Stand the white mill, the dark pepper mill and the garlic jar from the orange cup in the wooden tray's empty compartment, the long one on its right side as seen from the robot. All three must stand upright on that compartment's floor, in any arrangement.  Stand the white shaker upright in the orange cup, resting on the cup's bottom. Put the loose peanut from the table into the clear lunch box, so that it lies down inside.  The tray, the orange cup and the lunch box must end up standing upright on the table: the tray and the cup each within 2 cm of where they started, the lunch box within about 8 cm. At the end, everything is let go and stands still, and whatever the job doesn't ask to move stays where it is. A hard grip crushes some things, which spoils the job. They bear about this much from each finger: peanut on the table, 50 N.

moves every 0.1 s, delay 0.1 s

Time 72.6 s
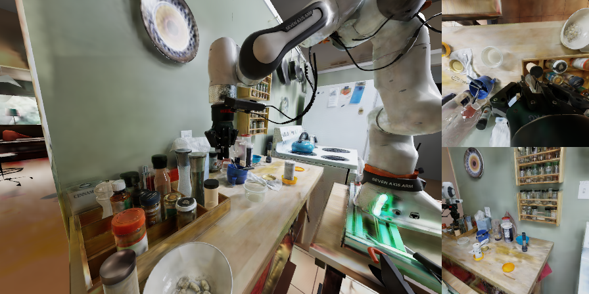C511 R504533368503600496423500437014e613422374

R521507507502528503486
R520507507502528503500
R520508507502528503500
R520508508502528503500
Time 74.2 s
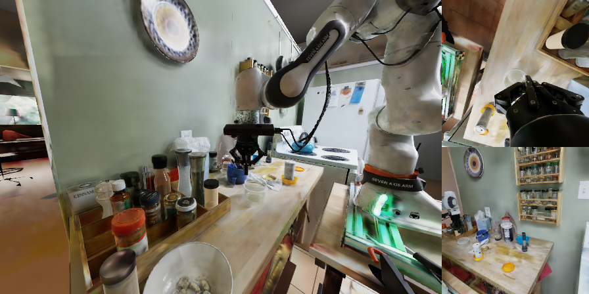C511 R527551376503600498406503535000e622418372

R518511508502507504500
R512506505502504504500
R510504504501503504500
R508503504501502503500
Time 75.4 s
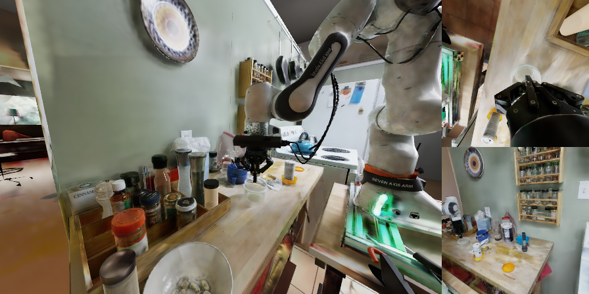C511 R534559379502600498409503541000e623418372

R499498502501500503500
R499498502501500503500
R500498502501500503500
R501498501
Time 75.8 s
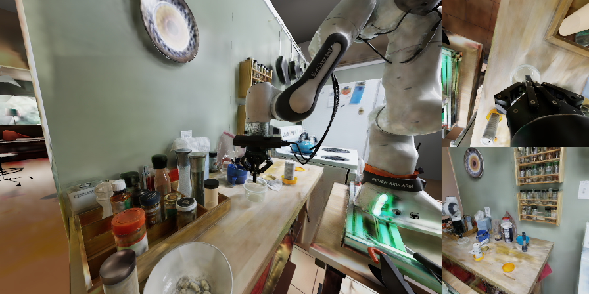C511 R534559379500600498409501541000e623418372

R502498501
R501498500
hold
hold
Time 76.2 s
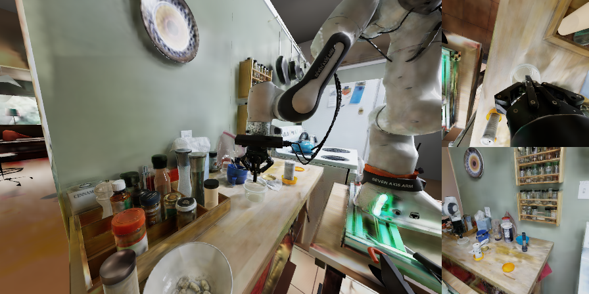C511 R534558380499600499409499541000e624417371

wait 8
R499509499
R499518500
R499528500
R499536502
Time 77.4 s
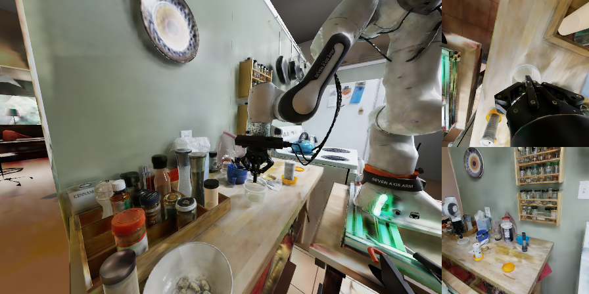C511 R534560379499600499409499541000e623418372

R499535504
R498531505
R495521499
R492512493
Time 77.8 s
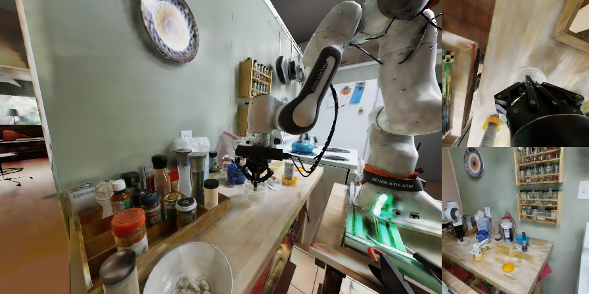C511 R535569379499600498408500540000e617420375

R488505487
R486501484
R485500483
R486501483
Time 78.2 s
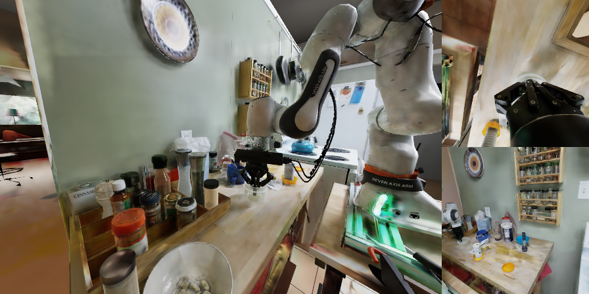C511 R533570374499600498409500540000e614421376

R487502483
R487503483
R487503483
R487503483
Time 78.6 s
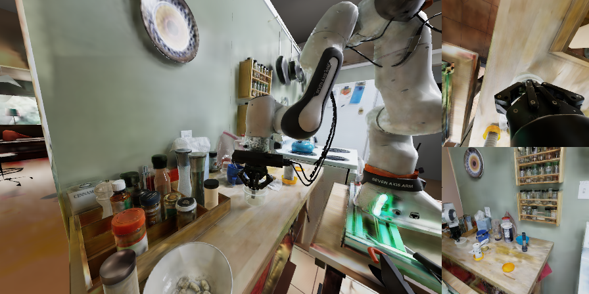C511 R531570369498600498409499540000e613422375

R490502489
R493502495
R497498504502500498500
R500494510502500498500
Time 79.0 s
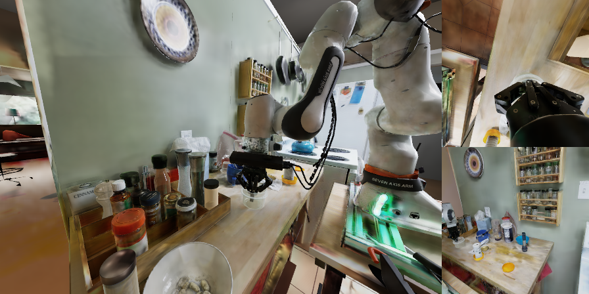C511 R529570366498600497409499540000e612422374

R502483513502500498500
R503472515502500498500
R503464515502499498500
R503459514
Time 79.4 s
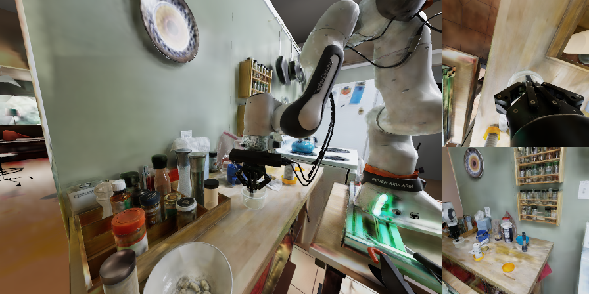C511 R529568368498600498409499541000e614421374

R505463523502499498530
R506468534501499498530
R506477534501499498527
R507489540500498498517
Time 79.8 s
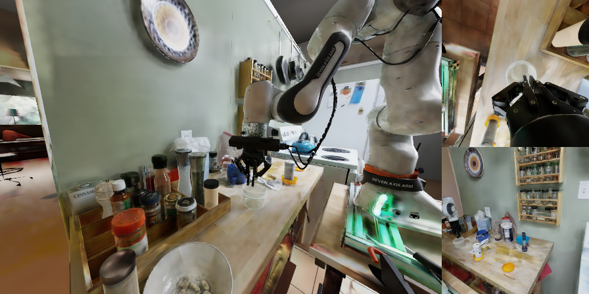C511 R529557376497600499409498541022e621418372

R507499543500497497508
R507506546500496497500
R506506534500497497500
R504513528500497497500
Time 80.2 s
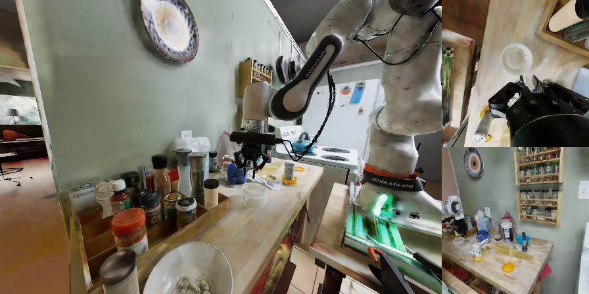C511 R530557386498600500408498540031e622418373

R501518522500497498500
R499520521500497499500
R497520522500497499500
R496517520501497499500
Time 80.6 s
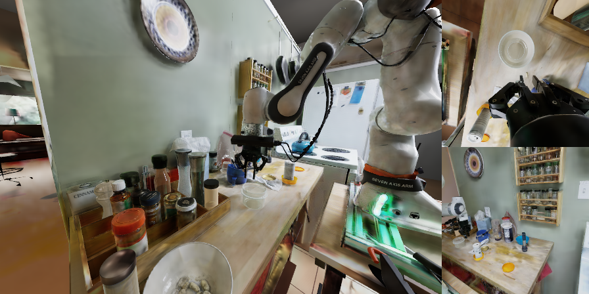C511 R532562392499600498408500539031e620419376

R495516516501497499500
R495514512501497500500
R495513510501497500500
R495513510502497500500
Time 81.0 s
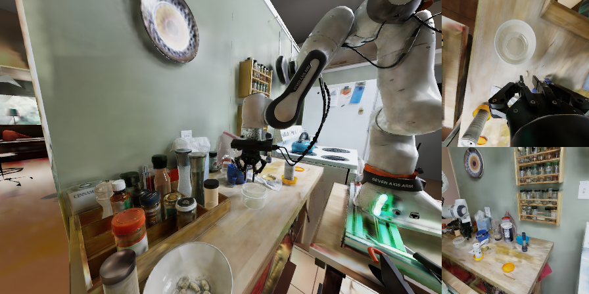C511 R532566394499600498408500538031e617421379

R496512510502497500500
R496512510
R496510509
R496508508
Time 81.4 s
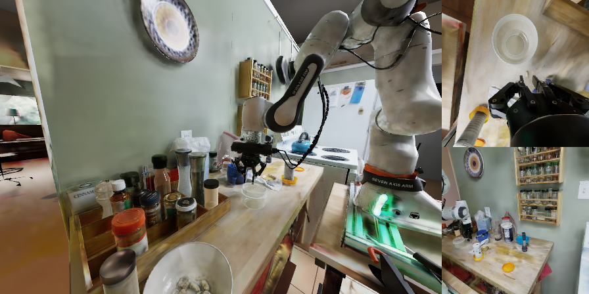C511 R532568395499600498407500537031e615422380

R495505508
R495503507
R495502507
R496502507
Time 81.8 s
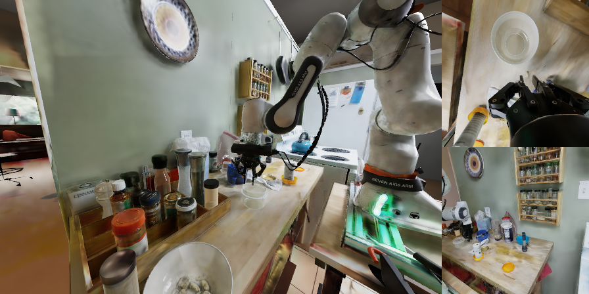C511 R532569396499600498407500537031e614422381

R497503506
R498503504
R498502502
hold
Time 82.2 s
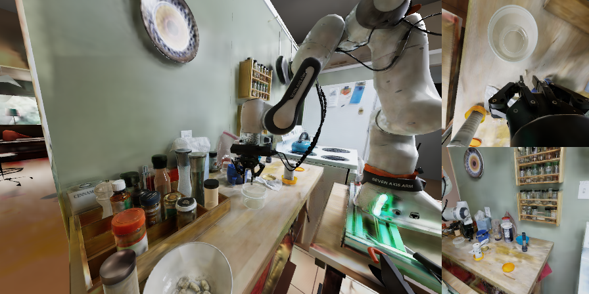C511 R531570397499600499406500535031e613423382

hold
hold
hold
hold
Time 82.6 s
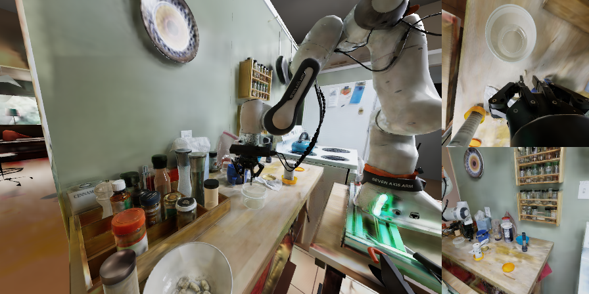C511 R531570397499600499407499536031e613423382

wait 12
R501505498500498499492
R501509497500496499492
R501511497499496498494
R501514497499495498500
R501516498499495498500
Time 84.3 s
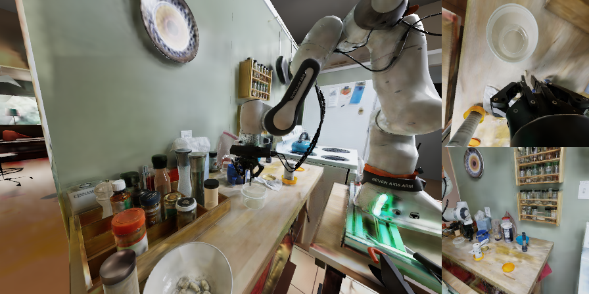C511 R531571397500600500406500534022e612423382

R499516499499494498500
R498516499499494499500
R496515500499495499500
R495514500499496500500
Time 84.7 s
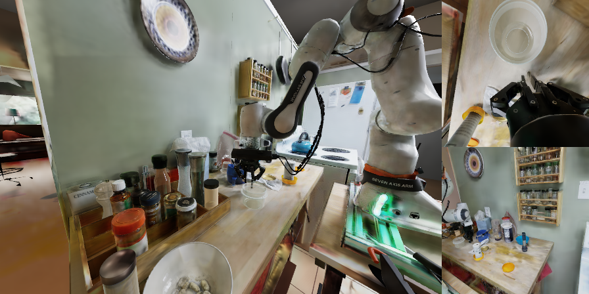C511 R533574396502600500405502531022e611424383

R494512501499496500500
R494509501499497501500
R494508502499497501500
R494506502
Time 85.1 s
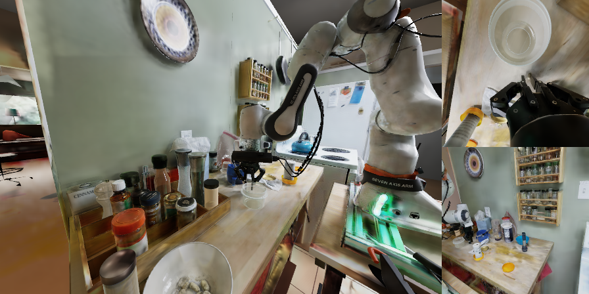C511 R532575396502600500405502530022e609425384

R495506502
R495506502
R496506502
R497505501
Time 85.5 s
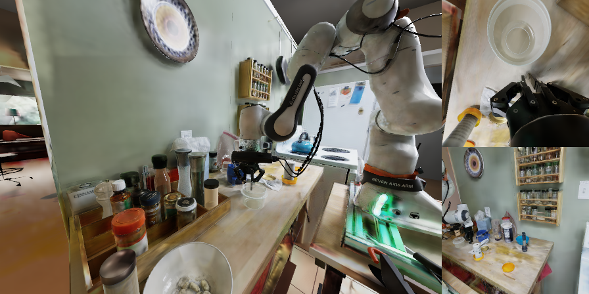C511 R532576396502600499404502528022e609425384

R498503500
R498501499
hold
R500498499
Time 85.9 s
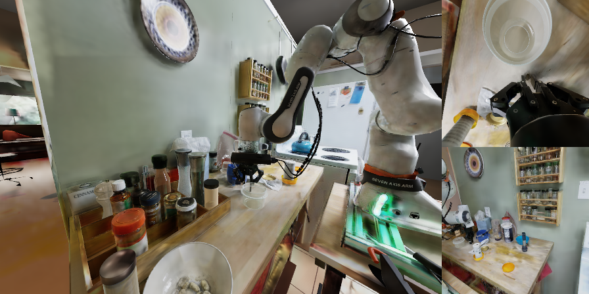C511 R531577396502600499404502527022e607426385

R501498499
R501498500
R502498500
R501498500
R501498500
R501498500
R501498500
R501498500
R501498499
R501500499
R502501499
R502502499
R502503499
R502504499
R502505499
R502506499
R502507498500501499487
R502508498500500499487
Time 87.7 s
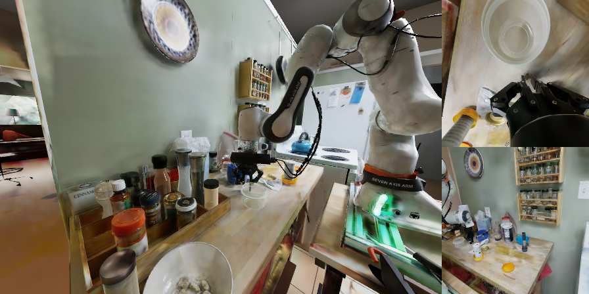C511 R531577397501600499404502527021e607426385

R502508498499500499490
R502508498
R501507498
R501507498
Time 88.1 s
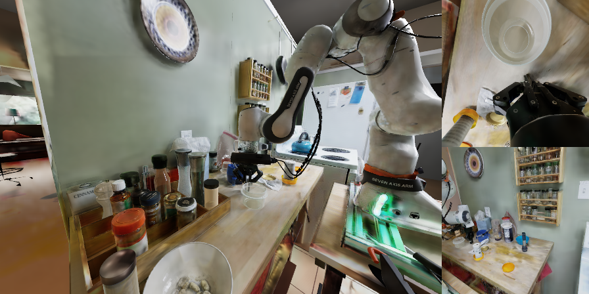C511 R531577397502600499404502527009e607426385

R501506499
R500506499
R500505499
R500505499
R500509499
R500509499
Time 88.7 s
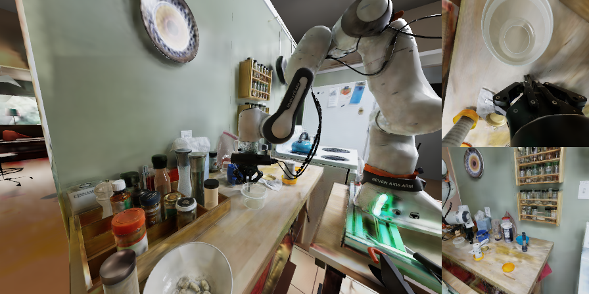C511 R531578396502600499404502527009e607427385

R500508499
R500506499
R500503499500501500491
R500501499500501500491
R500501499500501500493
hold
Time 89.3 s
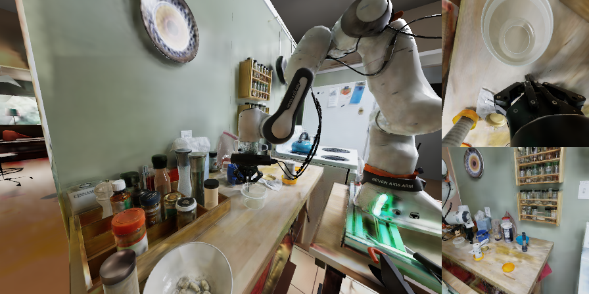C511 R531578396502600499404502527005e607427385

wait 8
R500500500
R500499500
R500500500
hold
hold
hold
hold
hold
hold
hold
R500494500
R500488500
R500475499
R500462499
R501448493
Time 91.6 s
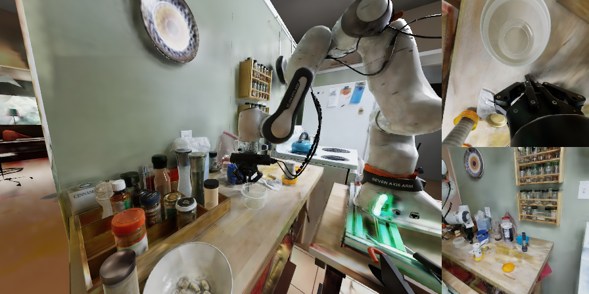C511 R530577396502600498404502529005e608426384

R503438488501498500496
R505443476
R508452467502498501496
R511464465
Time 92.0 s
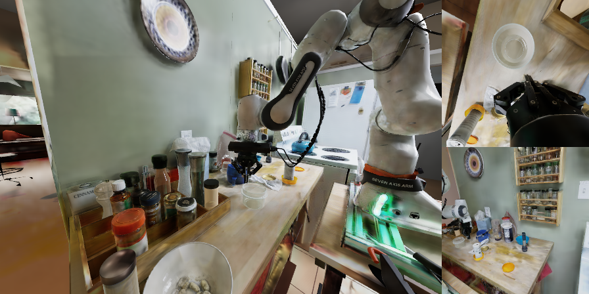C511 R528565391501600497404501529005e614422380

R513477465
R513484469
R512489474
R511490479
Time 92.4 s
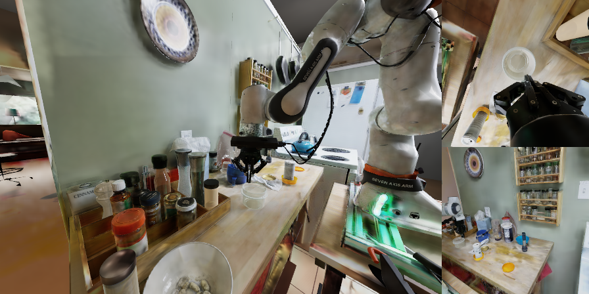C511 R529560379500600498404500527005e619419374

R510490485
R509491489
R508491491
R507492492
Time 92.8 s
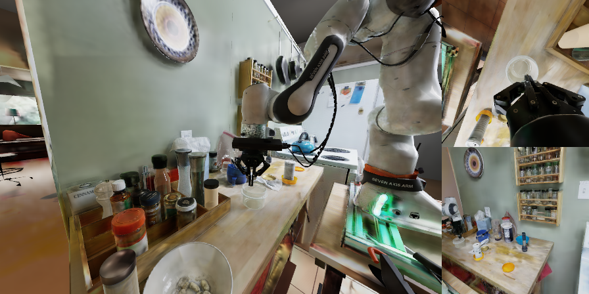C511 R530561375500600498404501527005e619419373

R507493491
R507493491
R506494491
R505493494
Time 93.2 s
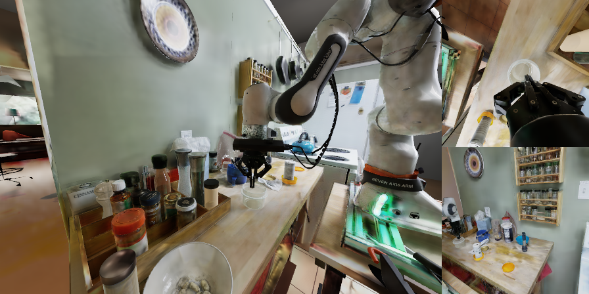C511 R531561372501600497404502528005e619419373

R504493497
R504492500
R504492501
R504492501
R504492501
R504492501
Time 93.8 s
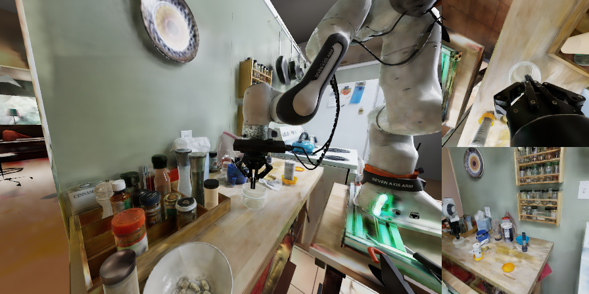C511 R531561371501600497404502528005e619419372

R504493501
R503495501
R502498501
hold
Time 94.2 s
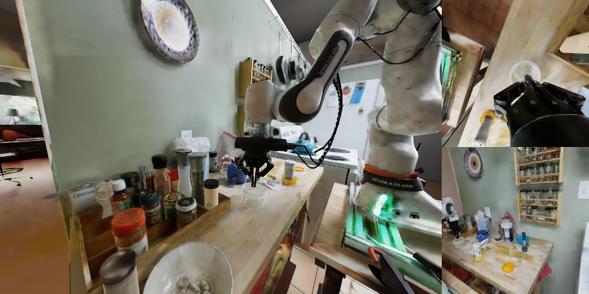C511 R531559371500600499404500528005e621418371

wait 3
R500510501
R499519501
R499531501
R497539501
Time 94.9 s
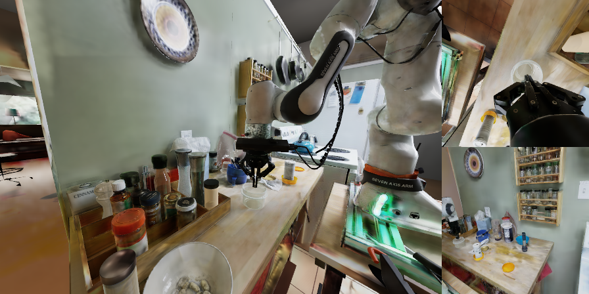C511 R533560372501600500404501528005e621419371

R494539501
R493536501
R492525500
R491515499499500503496
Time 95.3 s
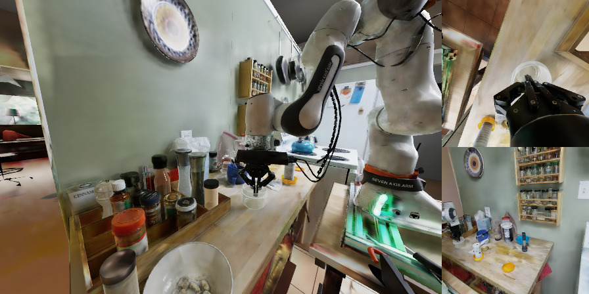C511 R534571372503600500404503528005e614421375

R490508499499500503514
R490504500500500503509
R491503500500500503507
R491503500
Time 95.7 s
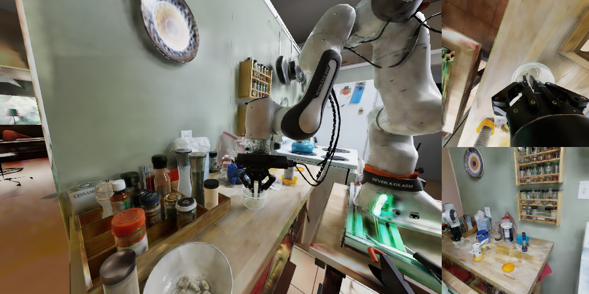C511 R533572372501600500404502529013e612422376

R493503500
R495504500
R497503500
R498502500
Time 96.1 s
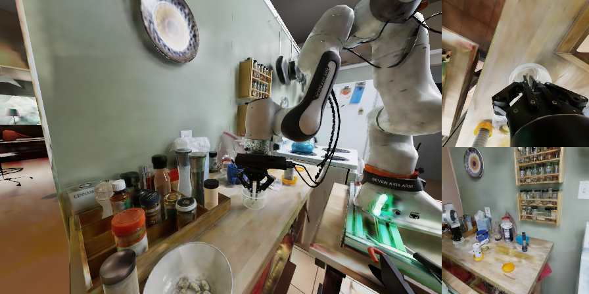C511 R532572372500600499404500529013e612423376

hold
hold
hold
R500489500
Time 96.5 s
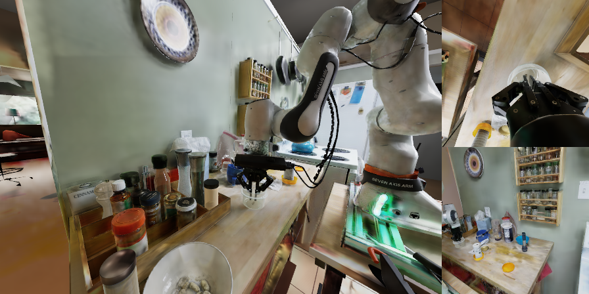C511 R531573372499600499404500529013e611423376

R501480500
R501464500
R504450500
R507440500
R509434500
